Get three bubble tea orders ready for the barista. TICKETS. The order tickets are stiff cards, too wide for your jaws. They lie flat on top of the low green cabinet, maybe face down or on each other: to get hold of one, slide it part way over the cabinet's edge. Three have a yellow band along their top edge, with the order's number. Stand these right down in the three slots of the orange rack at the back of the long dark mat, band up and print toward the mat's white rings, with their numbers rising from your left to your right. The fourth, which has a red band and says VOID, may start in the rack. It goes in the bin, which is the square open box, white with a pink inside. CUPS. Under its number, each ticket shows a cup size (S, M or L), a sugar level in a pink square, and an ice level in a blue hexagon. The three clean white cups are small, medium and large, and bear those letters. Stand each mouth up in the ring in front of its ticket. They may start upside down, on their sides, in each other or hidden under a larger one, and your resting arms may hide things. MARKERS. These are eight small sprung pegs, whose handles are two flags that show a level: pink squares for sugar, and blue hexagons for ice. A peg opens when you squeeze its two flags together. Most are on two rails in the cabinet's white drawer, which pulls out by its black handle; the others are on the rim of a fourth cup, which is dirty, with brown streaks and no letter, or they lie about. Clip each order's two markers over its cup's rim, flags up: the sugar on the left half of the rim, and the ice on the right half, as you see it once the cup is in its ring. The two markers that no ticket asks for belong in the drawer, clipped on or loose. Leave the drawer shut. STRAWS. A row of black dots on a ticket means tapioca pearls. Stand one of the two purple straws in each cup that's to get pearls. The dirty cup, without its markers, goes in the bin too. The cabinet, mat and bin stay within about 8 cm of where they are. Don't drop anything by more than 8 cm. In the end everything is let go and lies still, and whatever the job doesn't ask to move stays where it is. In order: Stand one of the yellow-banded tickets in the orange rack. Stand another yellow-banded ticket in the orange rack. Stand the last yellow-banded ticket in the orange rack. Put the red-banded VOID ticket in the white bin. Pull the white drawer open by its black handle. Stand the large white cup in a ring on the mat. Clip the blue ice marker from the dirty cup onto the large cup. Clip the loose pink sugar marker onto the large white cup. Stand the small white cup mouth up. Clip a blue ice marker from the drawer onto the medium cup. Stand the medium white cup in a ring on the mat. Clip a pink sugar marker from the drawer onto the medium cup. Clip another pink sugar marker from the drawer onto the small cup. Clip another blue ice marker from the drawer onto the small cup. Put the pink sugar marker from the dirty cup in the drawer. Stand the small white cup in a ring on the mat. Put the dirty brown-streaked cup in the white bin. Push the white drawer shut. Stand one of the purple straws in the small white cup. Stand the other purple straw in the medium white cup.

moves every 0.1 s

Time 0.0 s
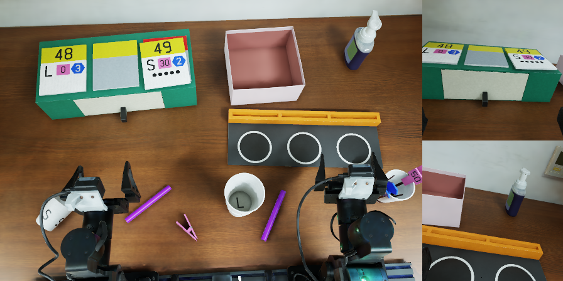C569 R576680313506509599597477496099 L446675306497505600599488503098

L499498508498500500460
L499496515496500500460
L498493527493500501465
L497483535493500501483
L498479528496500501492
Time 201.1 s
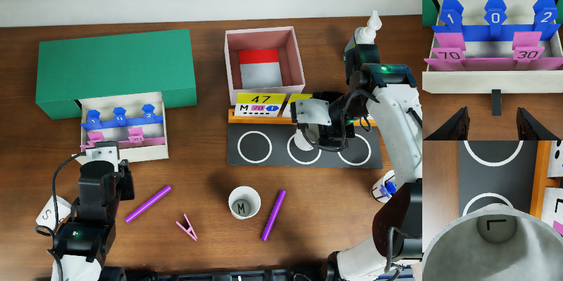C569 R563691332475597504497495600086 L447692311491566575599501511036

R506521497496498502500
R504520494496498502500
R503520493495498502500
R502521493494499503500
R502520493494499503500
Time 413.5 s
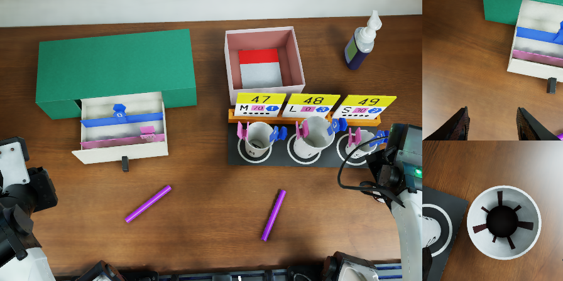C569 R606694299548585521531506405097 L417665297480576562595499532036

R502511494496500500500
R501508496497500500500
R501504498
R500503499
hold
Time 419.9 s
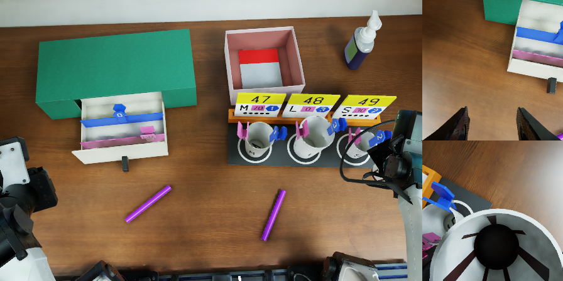C569 R603682307544584532548509413074 L417665297480576562595499532036

R471454538506485502500
R474459544503485500500
R478474544498486500500
R481484541496487499500
R483489538495488498500
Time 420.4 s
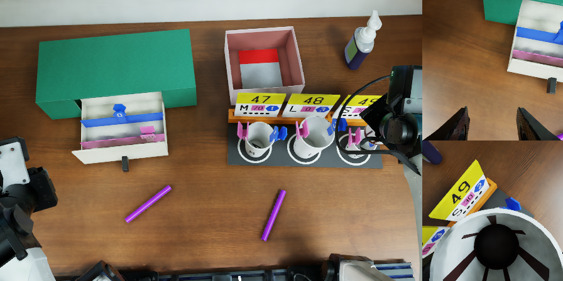C569 R594664325538581544563512423074 L417665297480576562595499532036

R488496525495491498500
R485499525495491499500
R482501528494490499500
R477500538495487499500
R483505527495490499500
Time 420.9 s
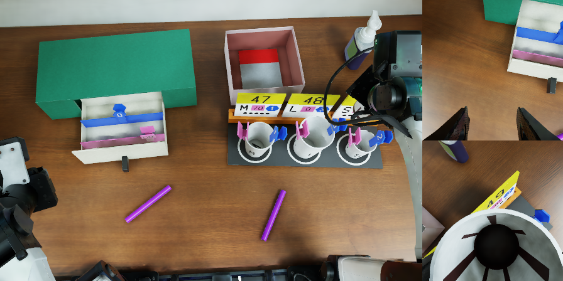C569 R587660337534582546573508432074 L417665297480576562595499532036

R480507524495489501500
R474507526496488502500
R467507533496485503500
R473511524496488503500
R472513523496488504500
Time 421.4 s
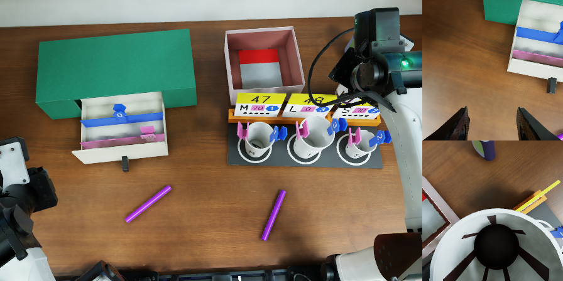C569 R579660347528583549581507442074 L417665297480576562595499532036

R468512524497488504500
R461513530498486505500
R468515523498488504500
R469516523498489504500
R466515525499488503500
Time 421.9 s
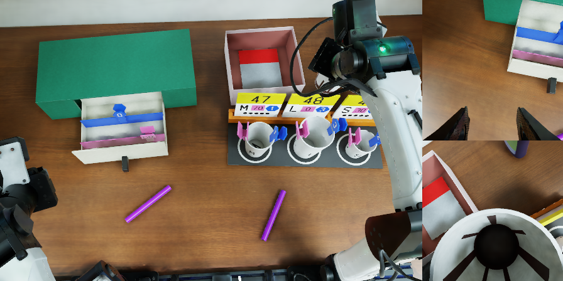C569 R568661355519583552587510453074 L417665297480576562595499532036

R460516530499487503500
R468518522498489503500
R470521522497490502500
R469521524497490500500
R463523530498488499500
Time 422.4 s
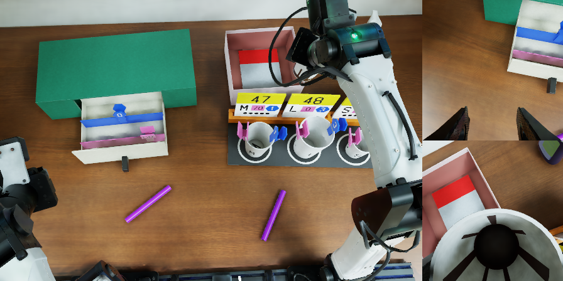C569 R557664365512583555592511464074 L417665297480576562595499532036

R470523522497490500500
R473525522496491499500
R473526525496491498500
R471529528495490497500
R470538525493490496500
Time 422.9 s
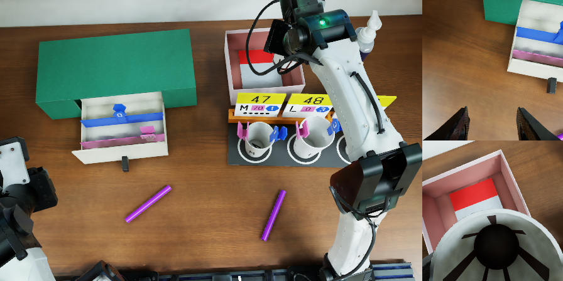C569 R546670375508583555596508473074 L417665297480576562595499532036

R472541524493490496500
R480540518494492496500
R486538513495494497500
R491537507496496498500
R494538505497497499500
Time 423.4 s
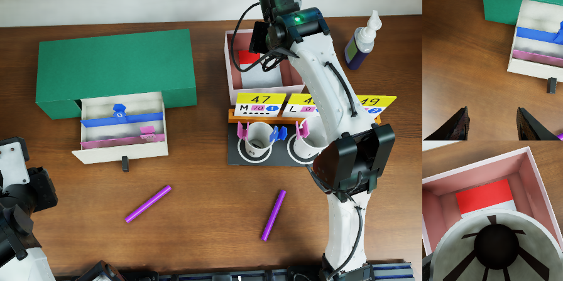C569 R540679382507584554598505480074 L417665297480576562595499532036

R496548499495498499500
R498556494493498498500
R498551493494498499500
R499544493495498499500
R499537493495498499500
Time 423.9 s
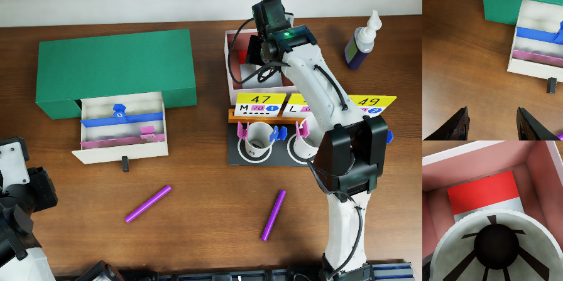C569 R539693383508585553598504480074 L417665297480576562595499532036

R499528492496498499500
R499526493496498499500
R499527493496498499500
R499525493496498500500
R499526493496499500500
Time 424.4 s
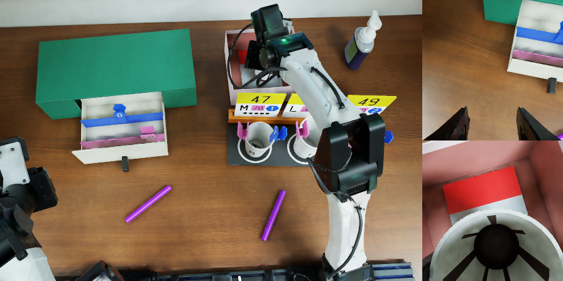C569 R539698383507585553598504481074 L417665297480576562595499532036

R499526492495499499500
R499526493496499500500
R499527493496499500500
R500527491495499499500
R500523491495499499500
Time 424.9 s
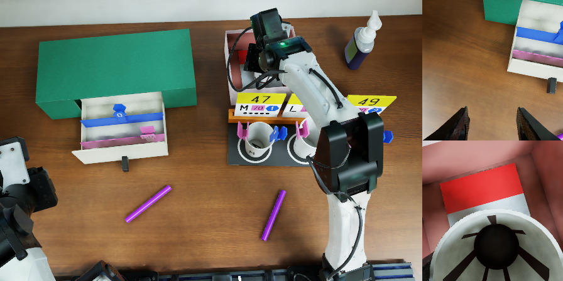C569 R539700383507584553598504481074 L417665297480576562595499532036

R499521492495499499500
R499520492495499499500
R499520493495499499500
R499520493495499500500
R499519493496499500500
R499516495496499500500
R498511497
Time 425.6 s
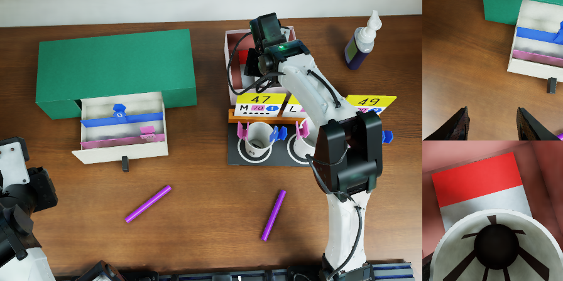C569 R540704382508586551598502481074 L417665297480576562595499532036

R498506499
R498502499
hold
hold
R500500500500500500524
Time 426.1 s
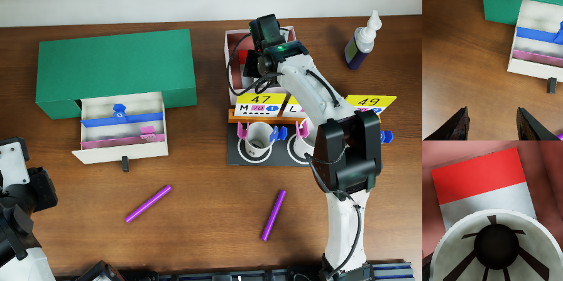C569 R539705381507586550598503481079 L417665297480576562595499532036

R500500500500500500524
R500500500500500500514
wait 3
R500495498501499500500
R500491496
R499484494503499500500
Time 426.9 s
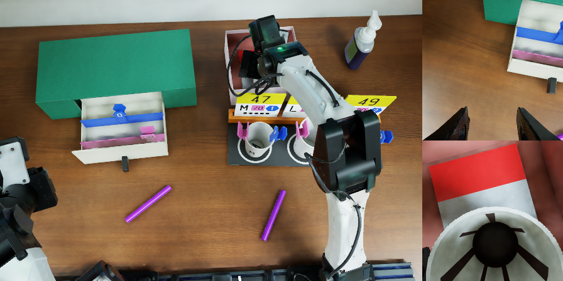C569 R539706381507587549598502482097 L417665297480576562595499532036

R498475494504499501500
R498465493506499502500
R499454495508500503500
R500445496509500503500
R500441496508500503500
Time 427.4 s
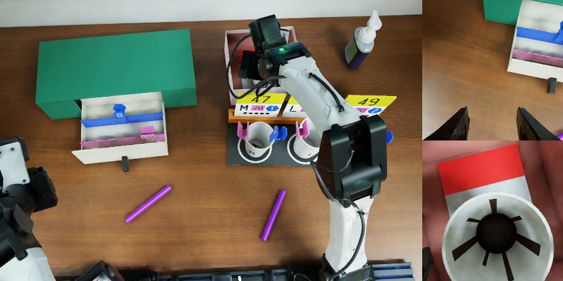C569 R539701377506587550599502483097 L417665297480576562595499532036

R500453497506500502500
R499461503507500502500
R498465506508500503500
R498466506508500503500
R498466506508500503500
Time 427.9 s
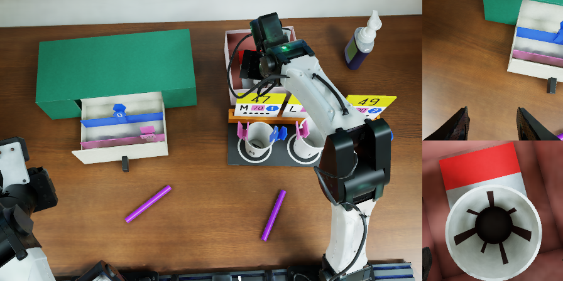C569 R539698376507587549599502483097 L417665297480576562595499532036

R499466506508500503500
R498469506507500502500
R499477504505500502500
R500491502
R501503499
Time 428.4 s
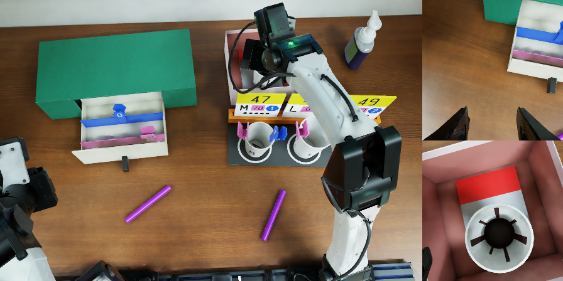C569 R538689378504583556598506484097 L417665297480576562595499532036

R501506499
R501506499
R501506499
R501505500
R500505500
R500505500
R500505500
R500505500
R500505500
R500505500 L509512505500502500500
R500504500 L517523510499504500500
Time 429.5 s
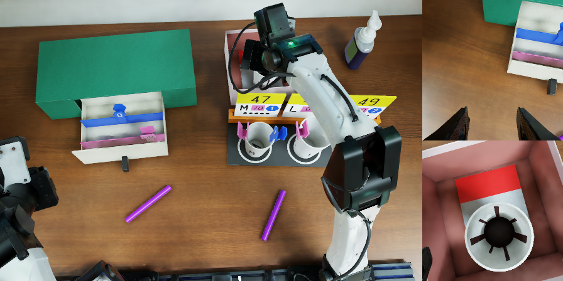C569 R538689378504583555598506484097 L418666298481576562595500530036

R500505500 L517525508498503500500
R500504500 L517528507498501499500
R500504500 L518529509499500500500
R500504500 L522535510499501500500
R500504500 L515527506
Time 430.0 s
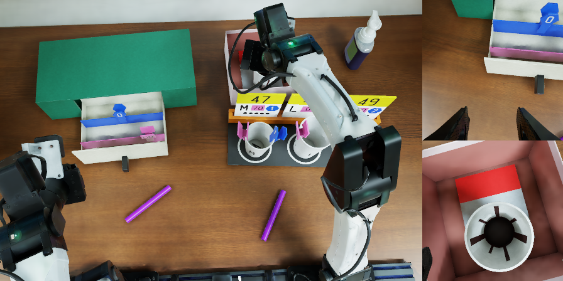C569 R538689378504583555599506484097 L427678303486576563598500521036

R500503500 L514528505498498499500
L515529509499499500500
L520535510498501500500
L515529506
L514530506497499500500
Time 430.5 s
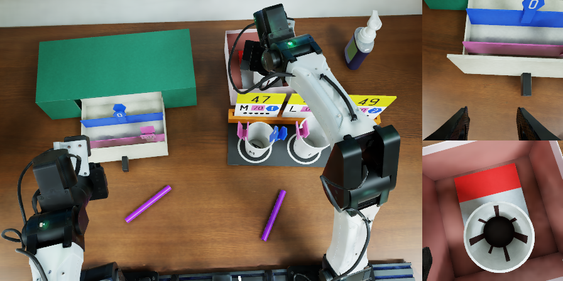C569 R538690378504584555599506484097 L435688308490576564599499516036

L516531509498499500500
L520538509497501500500
L514530504497499500500
L512529506497499500500
L514529513498499501500
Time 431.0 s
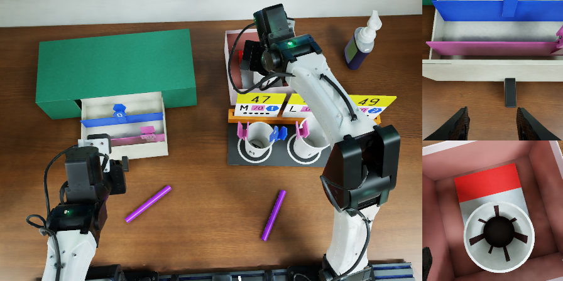C569 R538690378504584555599506484097 L443698314493576565599499512036

L514529510497500501500
L510527511496499501500
L506521517498499501500
L502515525
L499508529
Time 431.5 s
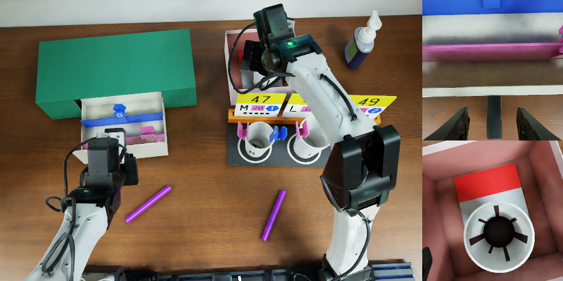C569 R538690378504584555599506484097 L447709321494579561600500510036

L497496540
L495490548504499501500
L495489551504499501500
L493489551504499501500
L494490538504500501500
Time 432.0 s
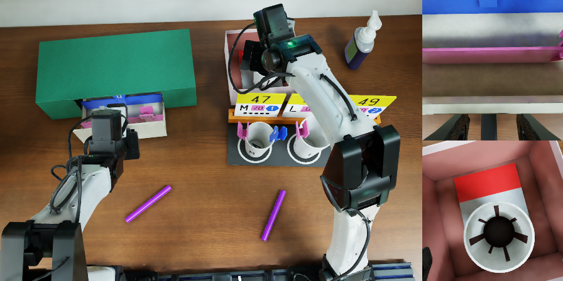C569 R538690378504584555599506484097 L446710337494580560599500511036

L494490537504500501500
L494491535503500501500
L495492537
L496493526
L497494522
